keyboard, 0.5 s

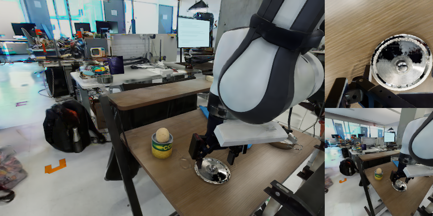R 156 335 352, 0 100 0, -98 0 -18, 85. Camera 355, 1 42 91, 100 -3 0

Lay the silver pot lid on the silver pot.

> x40
